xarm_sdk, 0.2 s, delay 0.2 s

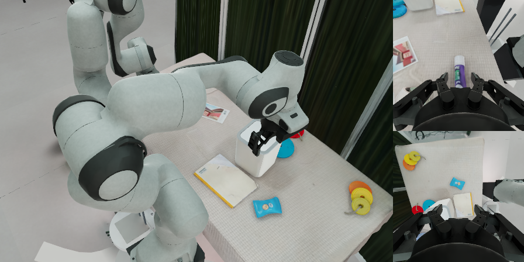R 340 -259 312, 2 0 -100, -100 3 -2, 85. L 265 312 36, -3 -56 -83, -100 6 0, 62. Camera -205 -661 1092, 38 55 -74, 83 -56 1
right.set_servo_cartesian([339.6, -258.7, 312.3, -179.0, 0.0, -91.7])
right.set_gripper_position(849)
left.set_servo_cartesian([265.3, 312.5, 36.0, -180.0, -34.1, -93.4])
left.set_gripper_position(617)

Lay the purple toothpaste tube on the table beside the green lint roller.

left.set_servo_cartesian([266.3, 312.5, 26.1, -179.9, -34.1, -93.8])
left.set_gripper_position(218)
